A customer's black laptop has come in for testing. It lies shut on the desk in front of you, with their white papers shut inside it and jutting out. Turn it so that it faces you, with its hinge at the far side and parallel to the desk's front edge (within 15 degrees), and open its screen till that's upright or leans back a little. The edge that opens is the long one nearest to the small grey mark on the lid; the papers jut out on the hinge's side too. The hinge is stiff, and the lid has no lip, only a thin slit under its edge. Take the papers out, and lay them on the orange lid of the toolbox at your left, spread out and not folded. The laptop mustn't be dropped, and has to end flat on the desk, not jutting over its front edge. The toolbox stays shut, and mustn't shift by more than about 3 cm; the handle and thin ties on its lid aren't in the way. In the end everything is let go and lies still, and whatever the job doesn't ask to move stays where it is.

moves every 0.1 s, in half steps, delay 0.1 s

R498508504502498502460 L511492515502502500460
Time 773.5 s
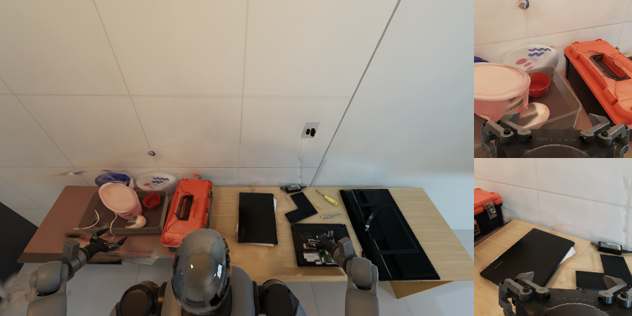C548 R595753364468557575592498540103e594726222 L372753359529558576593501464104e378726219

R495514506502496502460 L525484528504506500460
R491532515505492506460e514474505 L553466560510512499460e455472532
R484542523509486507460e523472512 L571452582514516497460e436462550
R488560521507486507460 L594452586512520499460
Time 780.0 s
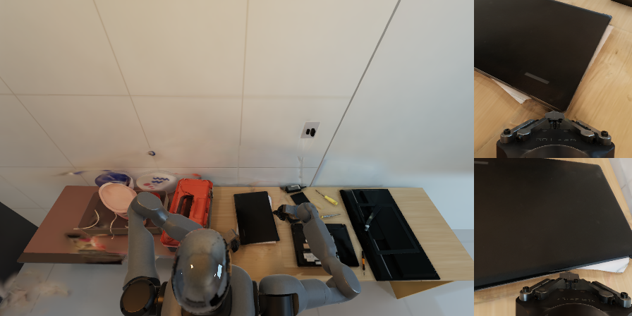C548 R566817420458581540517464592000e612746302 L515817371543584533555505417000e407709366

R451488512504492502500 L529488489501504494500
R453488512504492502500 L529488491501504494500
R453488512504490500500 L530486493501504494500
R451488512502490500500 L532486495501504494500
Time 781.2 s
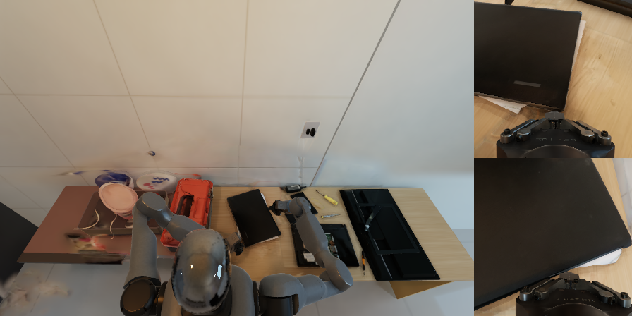C548 R561817426463584540509461591000e608748308 L521817368546583533552506415000e411711367

R496496502 L504498496
R496498502 L504500498
R496498502
hold
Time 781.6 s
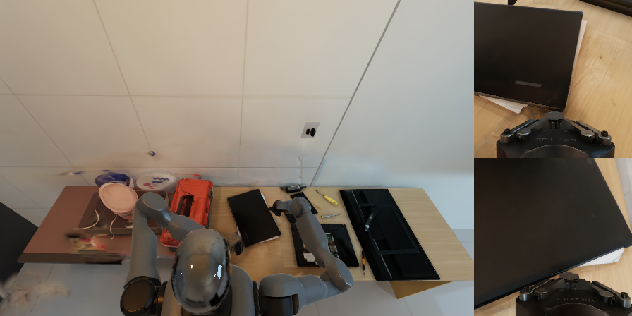C548 R561816426463584540508460591000e608748308 L521817368546583533552506415000e411711367

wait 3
R505492510501500506500 L500498498
R512482519499500512500 L498498498
R506466550499502530500 L492498497
R499458576498502546500 L484496497
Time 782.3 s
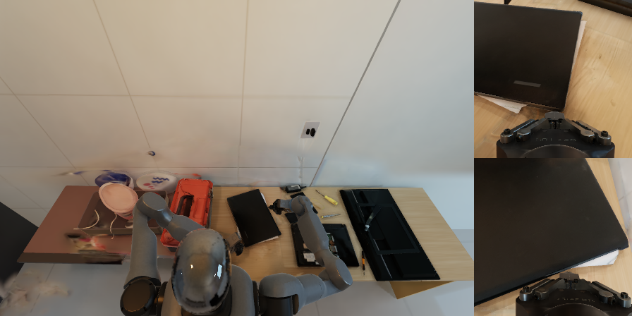C548 R560812430452579538511462592000e605749313 L521817367546582533552505415000e411711367

R492474597497504532500 L480496502500502500500
R487490606497506512500 L482494506
R469498603 L485494509
R472510595 L487496507500500500500
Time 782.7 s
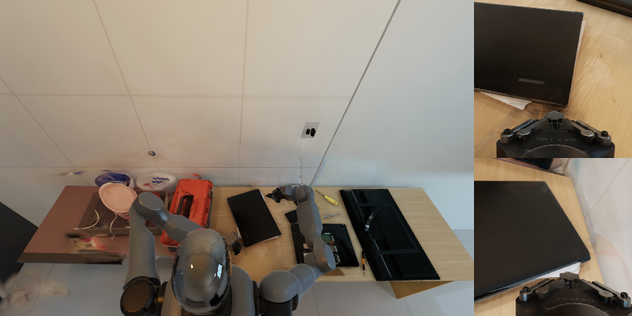C548 R554808450441571538517465592000e594751330 L519816368547582533551505414000e408709366

R483520562 L488498505
R491524537 L490498503
R505520514 L494498503
R502508504 L494500503
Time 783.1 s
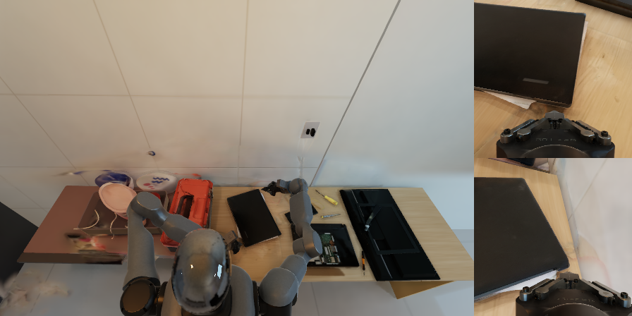C548 R551812459441571538518465592000e586749341 L518815369547582533551505414000e406708366

R506502501 L494502501
R506500501 L494502501
R504500502 L494502501
L496502500
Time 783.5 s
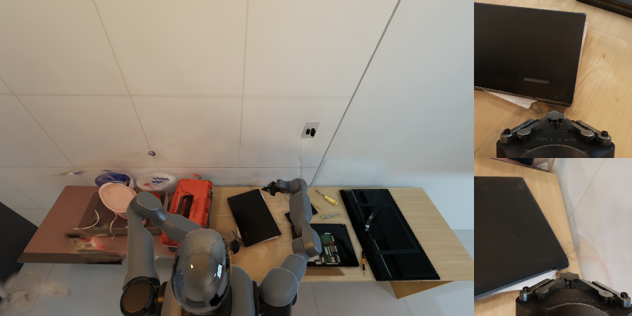C548 R551812460442572538518465592000e585749342 L517815369547582533551505414000e406708366

hold
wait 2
R500512498 L504502504
R497524494500502498500 L511504507
R491524491 L515504507
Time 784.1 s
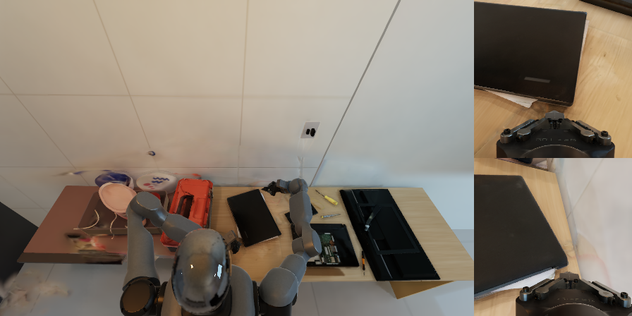C548 R552814460443572539519465592000e585749341 L518816370547582533551505414000e407708366

R485516491 L514502503
R482502498 L512500501
R478500500 L510498499500502498500
R474498502502496500500 L512498497
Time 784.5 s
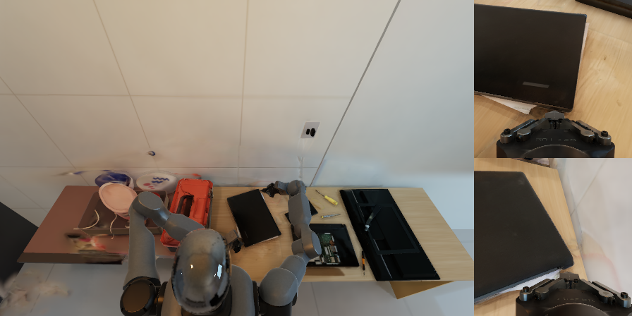C548 R549815459443572539519465592000e585751340 L520816370547582532551505414000e408709367

R470498503 L514498495502502498500
R468498503502496498500 L518496494
R466498503502494498500 L521496492502504496500
R460500501502492498500 L526494494502506496500
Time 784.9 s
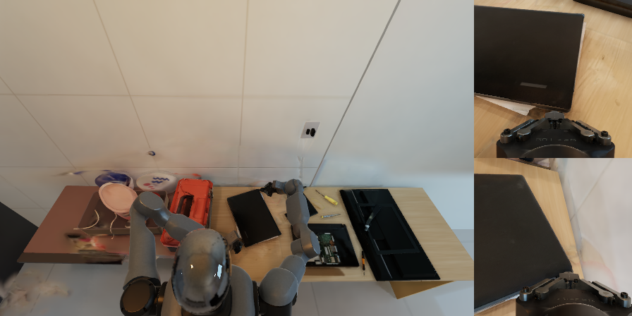C548 R547814460444573539517463592000e584751341 L520816369547582533550506413000e409709367

R456502500502492500500 L526494494502506496500
R452502498502492502500 L526492496504504496500
R447502495502490502500 L524492498503504494500
R445502495502490500500 L524494498503504494500
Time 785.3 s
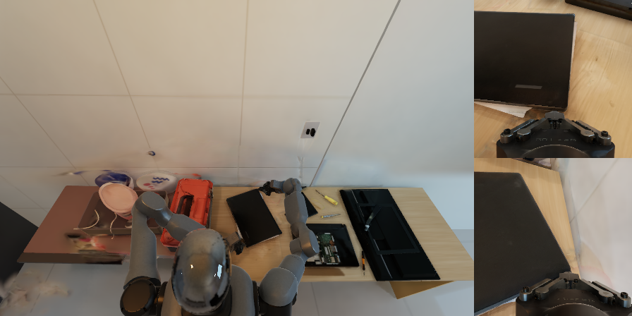C548 R544814461444573540514461591000e583751342 L523816368550581532547506412000e411709367

R447502495502490500500 L522494500502502496500
R447502493502490500500 L522492502502504496500
R445502493502490500500 L522492502504504496500
R445502491502490502500 L522492504504504496500e504512500
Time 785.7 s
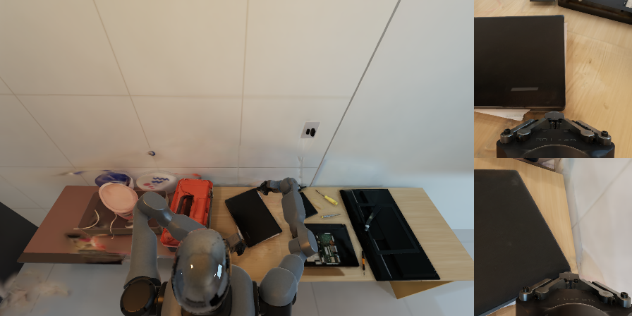C548 R539814462445574539510459591000e581752342 L526816366551580531544506410000e412710368

R449504490502490502500 L523492506503502494500e502512500
R451504490502490500500 L521492508503502494500
R451504490500490500500 L521492508504502496500
R449504488500490502500 L521492508504502496500
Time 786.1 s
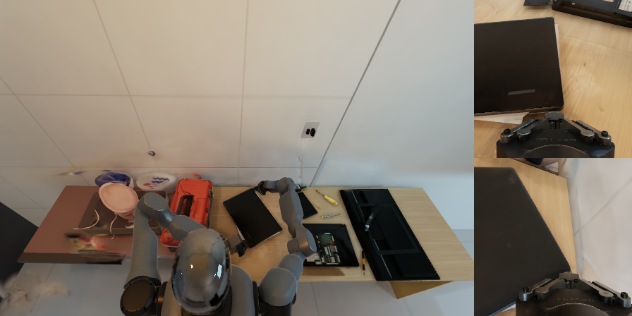C548 R536814462445574539507457590000e580752343 L528816366553579530542506409000e412711368

R449504488500490500500 L523492508504504496500
R451504488500490500500 L523492510506504495500
R449504488500490500500 L521490510506502495500
R449504486502490500500 L519490510503502494500
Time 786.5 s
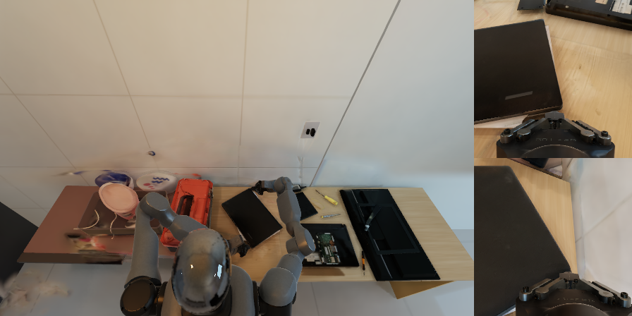C548 R531814462445574538504456590000e579753343 L530816365555578529539507408000e414712368

R449504486502490500500 L521492512503502494500
R448504484500490502500 L521494512504502496500
R450506484500490502500 L521492514506502495500
R450506484500490500500 L519492514506502495500e500510500
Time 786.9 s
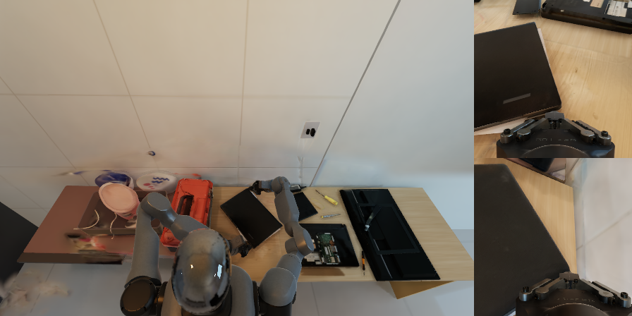C548 R528814462444574538501454589000e578753343 L533816365557577528536507407000e415712368

R450510482500490500500 L519492514504502496500e500512498
R448512478498490500500 L521490514504502496500
R446514477498490500500 L521490516504502496500
R466518479498492496500 L523490516503504494500
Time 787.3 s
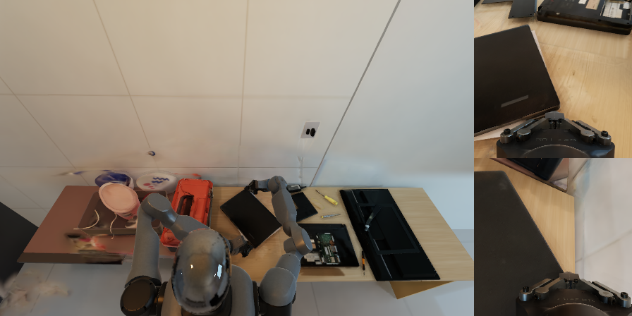C548 R519813461442573537496453588000e577754344 L535816365559576527533508406000e416713368

R483516485500494496500 L526488518505504494500
R483516485500494496500 L524488518506502495500
R481514486500494498500 L524488520506502495500
R479514486498494498500 L524488520505502494500
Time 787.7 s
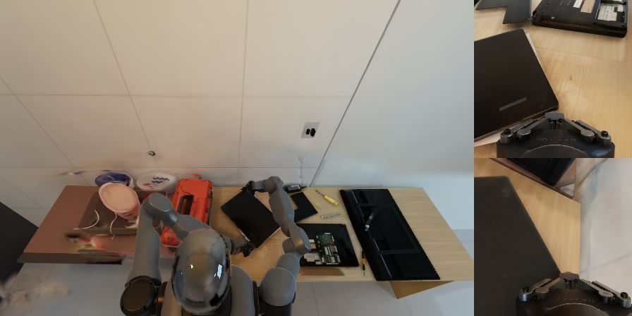C548 R516814460443574536492451587000e575754344 L538816365561575526530508405000e417713368

R481512486498496496500 L526488522505502494500
R481510488500496496500 L524488522505502494500
R481510488502494498500 L524488524506502495500
R500500500500500500500 L500500500500500500500
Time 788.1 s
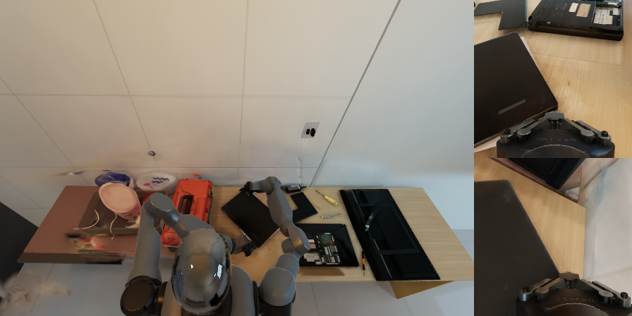C548 R513814458443575535489451586000e575755344 L540816365563574524527509404000e418713369

R500500500500500500500 L500500500
hold
hold
hold
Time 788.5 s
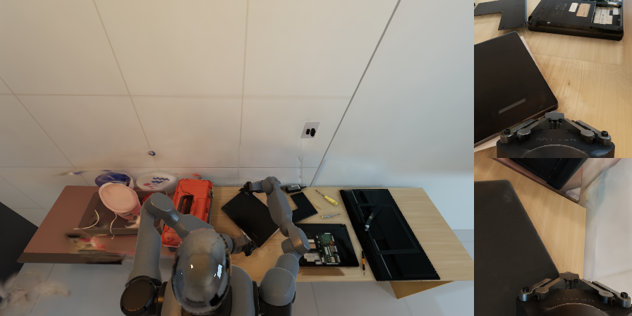C548 R513814458443575535489451586000e575755344 L540816365563574525527509404000e418713369

R496490500 L500498500
R496478500 L498498498
R520456496493504509500 L491498493
R547440492485508515500 L487498491
R579462485485510513500 L486500497500496500500
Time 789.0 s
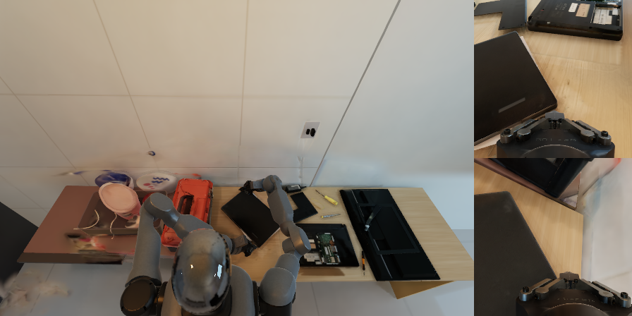C548 R515809457440574532492454589000e576754344 L539816365563574525527509404000e417713368

R586490474487508513500 L486498503500492500500
R589510464485508511500 L486500505498492502500
R591514462485508509500 L490498505498492502500
R585508464487508511500 L489498509498492502500e490508497
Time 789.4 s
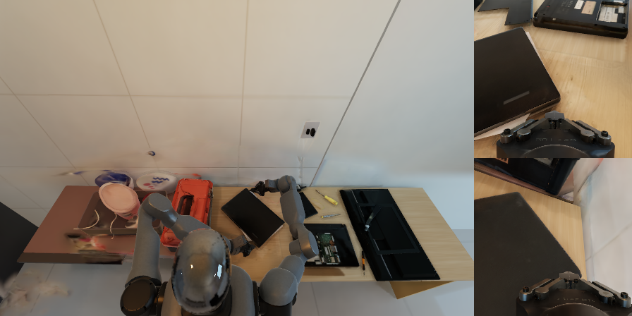C548 R534806451435571528501464593000e584752339 L536815366560575528533509406000e416714368

R587510462487508511500 L489498507498492500500
R579522459489506509500e542486472 L489500507498492500500
R571532458493506507500e542488470 L492500505498494502500
R549538466494504501500 L494498505
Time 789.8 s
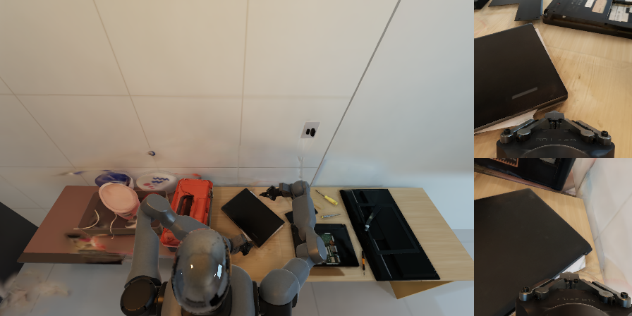C548 R550809443431568526508471595000e590751335 L534815368558576530537508408000e414715368

R524532476 L498498502500496500500
R503514490 L498500500
R503506494
hold
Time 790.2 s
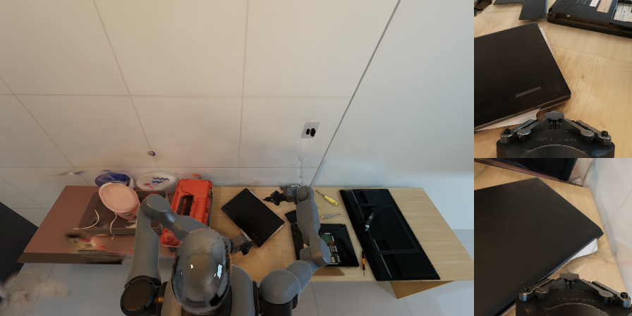C548 R553813440432568526508472596000e593751332 L534815368557576531539508408000e414715368

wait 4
R496506496 L502502504
R494514495 L507504507
R491516493 L511502509
R491510493 L511500507
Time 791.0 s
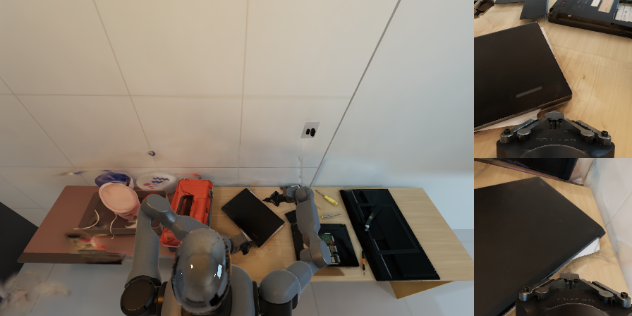C548 R552815439432568526509472596000e594752331 L535816369557576532539508408000e415715368

R485504493e510492495 L510498505
R486502495502498500500e512490497 L510496503
R488500497 L512494501500504500500
R482498500502496498500 L516492503
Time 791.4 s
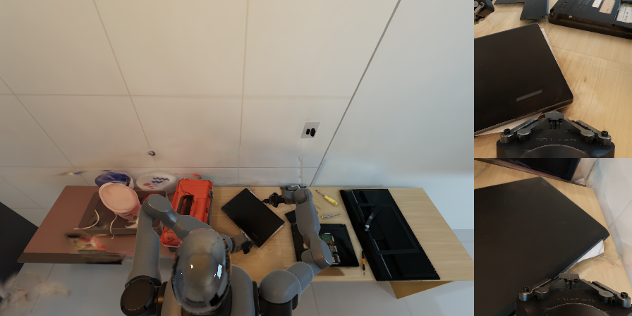C548 R550815438432568526508472596000e595751330 L536816369557576531539508408000e416715368

R478500500502494498500 L518490504502504498500
R474500498502494498500 L521488506504504496500
R472500498502494500500 L521488508504504496500
R470500497502492500500 L521486508504502496500
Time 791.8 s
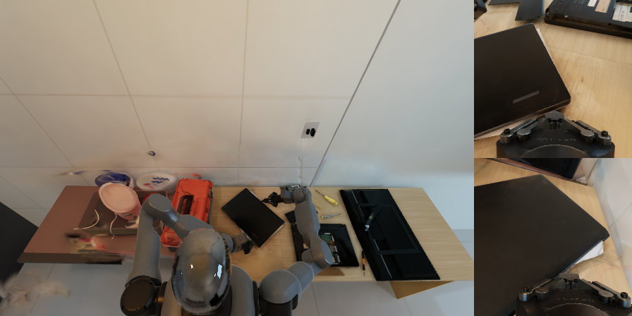C548 R550815439433569527506470595000e595751330 L537816369558576529536508407000e417715368

R468502497502492500500e501492508 L521486508504502496500
R466502497502492500500e501492508 L523486508503504494500
R467504493500492500500 L523486510503504494500
R467504491500490500500 L521486510503502494500
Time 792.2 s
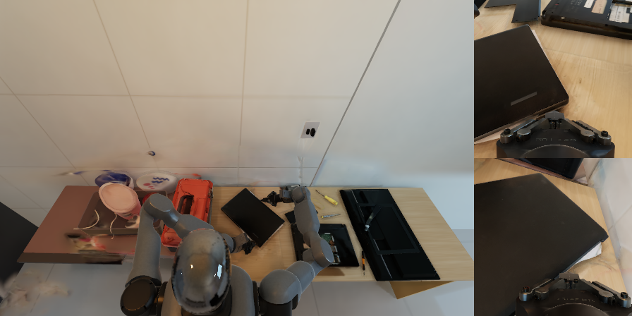C548 R549815440434570527504468595000e596749331 L538816369559576528534508406000e417715368

R463504491500490500500 L523486512503502494500
R461504491500492502500 L523486512504502496500
R459506492500490502500 L521486514504502496500
R459506492500490502500 L521486514506502495500
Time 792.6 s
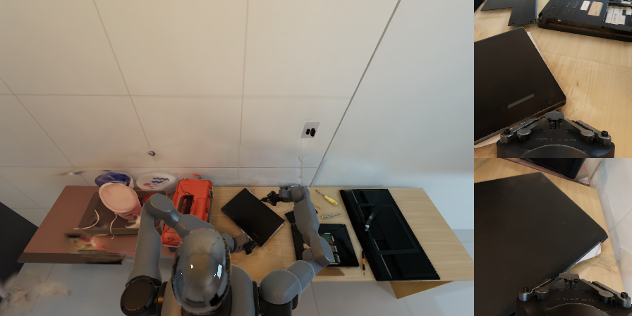C548 R548815440434570526502467594000e595749331 L540816368560575527533508406000e418715368

R457506490500490500500 L519486516506502495500
R457508490500490500500e497498506 L519486516506502495500
R457508488500490500500 L520486518503502494500
R461512485500490500500 L520486518503502494500
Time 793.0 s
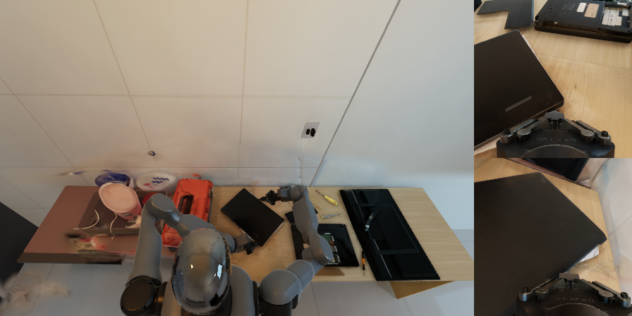C548 R546814441434570526500465594000e595748332 L541816368562574527530509405000e419715368

R463514485500490500500 L518486521506502495500
R461514485498490500500 L518486521506500495500
R458514484498490500500 L520486520506500495500
R456516484498490500500 L520486522506502495500
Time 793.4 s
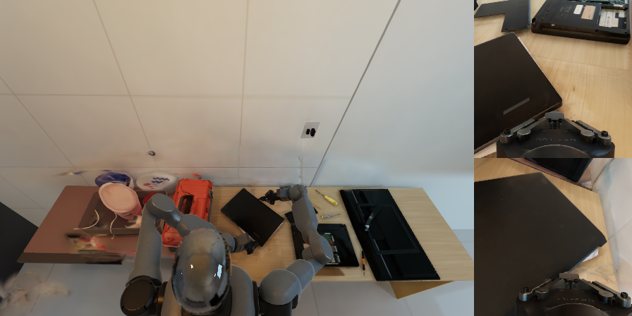C548 R544814442434570526497463593000e595748333 L543816368563573526528509405000e420715369

R458516482498490500500 L520486522506502495500
R500500500500500500500 L500500500500500500500
R500500500 L500500500
hold
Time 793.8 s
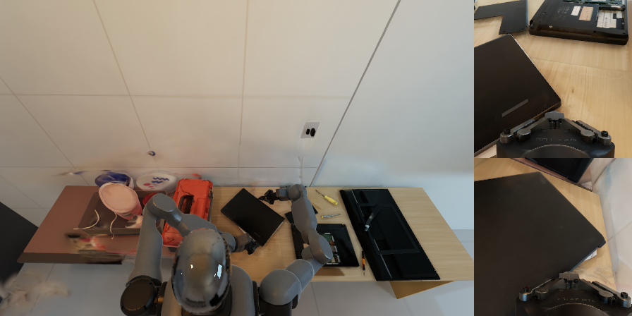C548 R544813442434570527497462593000e595748333 L544816368564573525527509404000e420715369

R498502498
R498502498
R505500506 L502498500
R511500513 L500498498
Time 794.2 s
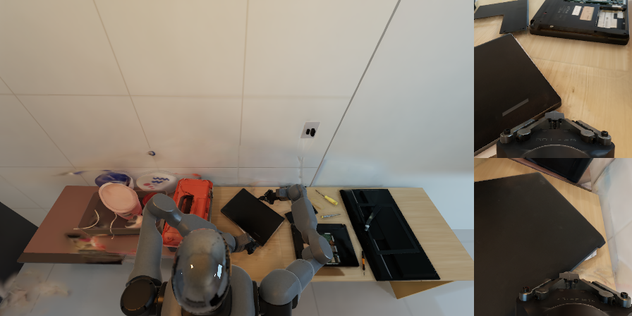C548 R544814442434570526497462593000e595748333 L544816368563573525527509404000e420715369

R504476526502498500500 L495498492
R493456531 L491498489
R462464547512490495500 L487498491500498500500
R439486560517484490500 L484498497500496502500
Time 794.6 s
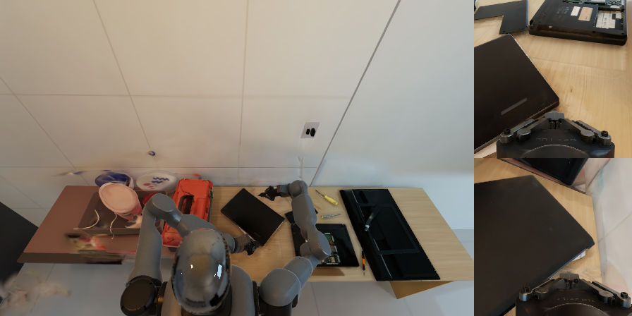C548 R543808449435570527493459591000e590746339 L543816367563573526528510405000e419715369

R423498561519482490500 L486498501498494502500
R429496564521482490500 L488498503498492502500
R446512551515488493500 L490496505500492500500
R457524540510492495500 L490498501498496500500
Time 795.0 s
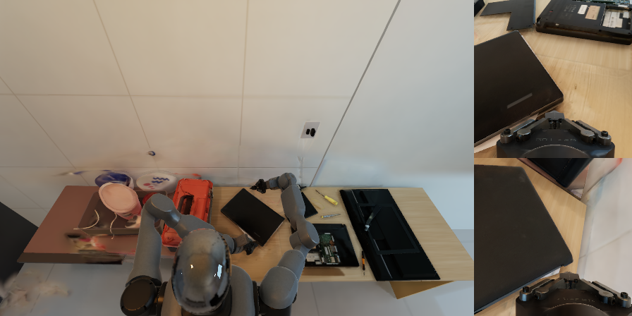C548 R530808460435571529480448583000e582744348 L541815368561574529533509406000e418715368

R484532519 L492500501498496500500
R495524508 L496500502
R502514504
R498504502
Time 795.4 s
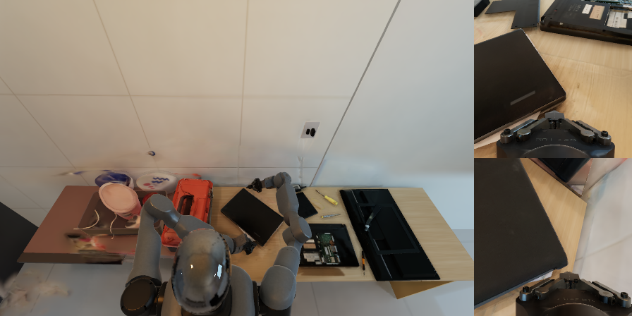C548 R526813463436571529478446581000e575743353 L540815368561574530535509407000e418716368

R496498502
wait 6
R502506498 L500502502500500502500
R501512494 L502504504
R499514490 L507502507
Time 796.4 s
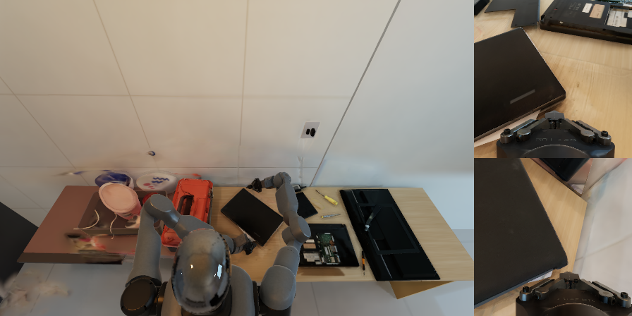C548 R525813463436571529477446581000e575743353 L540815368560574530535509407000e418716368

R497510488 L507502509
R495504492 L507500509
R493504493 L507496507
R491504491 L511494507
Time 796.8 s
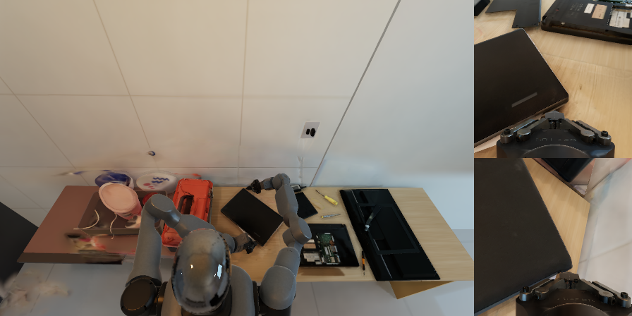C548 R524814462436571529477446581000e575744352 L541816370560574529535509407000e419716368

R491506491498500502500 L513494509
R487504491496498502500 L515492513502502500500
R485504491 L517488517
R481504490496496500500 L518488519504502498500
